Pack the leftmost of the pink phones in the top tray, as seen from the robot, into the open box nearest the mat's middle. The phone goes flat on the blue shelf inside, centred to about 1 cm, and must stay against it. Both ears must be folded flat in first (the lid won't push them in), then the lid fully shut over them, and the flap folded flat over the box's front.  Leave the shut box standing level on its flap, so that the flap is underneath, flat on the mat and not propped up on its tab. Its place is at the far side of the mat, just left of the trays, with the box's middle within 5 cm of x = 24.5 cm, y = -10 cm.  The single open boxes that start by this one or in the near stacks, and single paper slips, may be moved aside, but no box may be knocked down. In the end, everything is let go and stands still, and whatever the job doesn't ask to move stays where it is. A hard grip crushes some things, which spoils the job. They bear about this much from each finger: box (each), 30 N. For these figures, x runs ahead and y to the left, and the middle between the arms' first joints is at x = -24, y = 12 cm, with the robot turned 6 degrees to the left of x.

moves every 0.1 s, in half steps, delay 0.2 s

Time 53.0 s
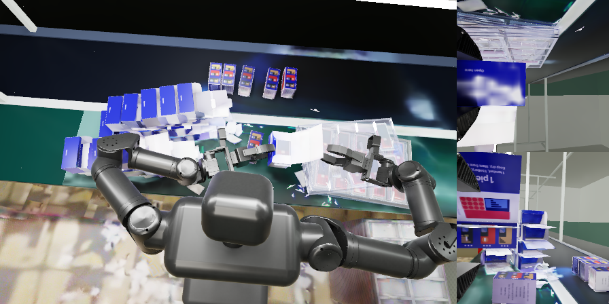C571 R586732334407501538502600502086e637693245 L546735335596510525511401500055e405710318

R412490504499498512500 L500494502
R410488504499498506500 L500496500
R418490501500496504500 L500496502
R426490502 L500496502
R432498501 L500496502
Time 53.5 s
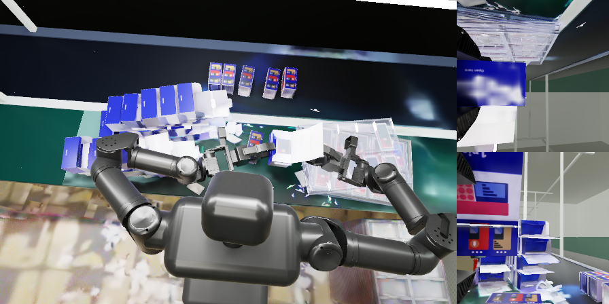C571 R567731336408491538492600503095e637692248 L546734335596509525509400500055e404710317

R434500501
R445506498498498500494
R455508497498498500494
R472512497498498500494
R481510496498498500488
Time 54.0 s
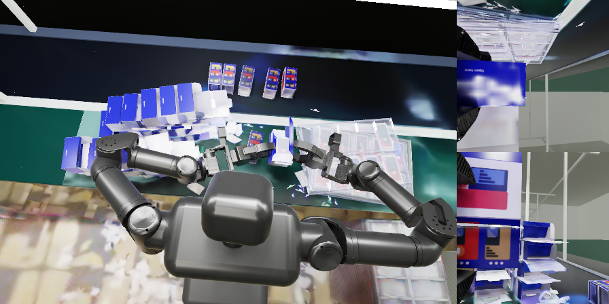C571 R552730338408490538491600503094e637688254 L546733336596508525509400500055e404710317

R492508497498500500488
R495504494498500500488
R498504496498500500488
R498502496498498502488
R498502496500498500488
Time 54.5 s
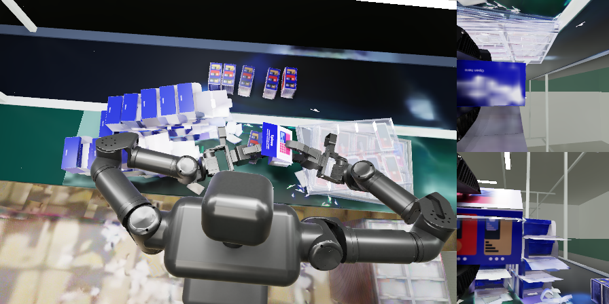C571 R549731338408491538491600502077e637686256 L546733336596508525509400500055e404710318

R498502498500500500488
R498500498500500500492
R498498498500500502494
R498498498500500502494
R498498498500500500494
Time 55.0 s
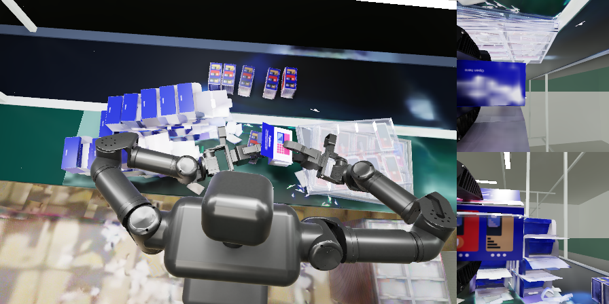C571 R549732338408491538491600502067e637686257 L546733336596508525509400499055e404709317

R498498498500498500504
hold
hold
hold
hold
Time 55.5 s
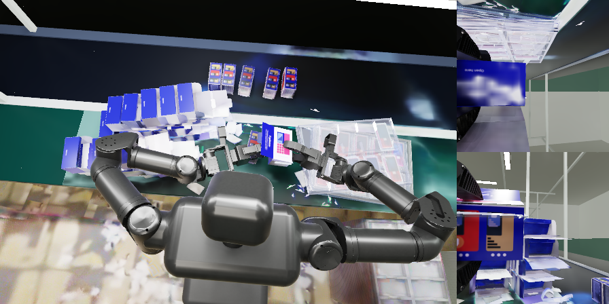C571 R549732338408491538491600502067e637686257 L546733336596508525509400499055e404709317

L498504498500500500514
L498506498
R504502500 L492506499500500500509
R512506501 L488504501
R525508503 L480504504
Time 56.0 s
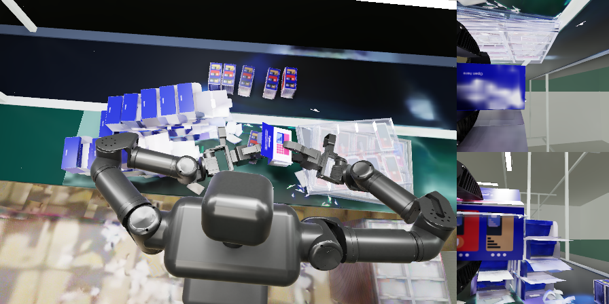C571 R549731337407490537490599502067e637686257 L546733335597508525509400499065e404709317

R532508503 L476502503
R539508504502502498504 L468502503500500500494
R542510501502502496504 L464500502500500500494
R547510503501504492500 L460500504498498502488
R547510503501504488504 L460498504498498502488
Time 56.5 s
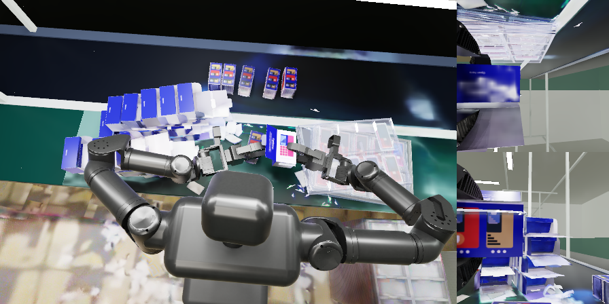C571 R555733336407491536491600502060e637687255 L540733336597507525508400499064e399707314

R537510506500502480500 L470486503500498500488
R527512507499502474500 L478476502500500500488
R515508506501502470500 L486468500500500500488
R507508505501502468500 L487460505502500500488
R494498505501500468500 L488462501500500500488
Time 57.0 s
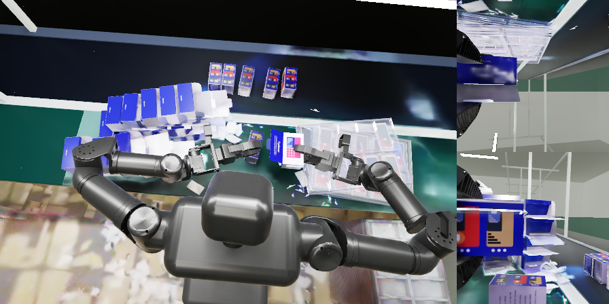C571 R563738336407509537510600499059e637692247 L533730337596508525509400500046e392703308

R488496505501500468500 L486464503500500500488
R480488504501500476500 L500478500502500500488
R476482505500500482500 L512490501502500500488
R476480505501500488500 L528508497500500500488
R478480502501500492500 L534520498500500500488
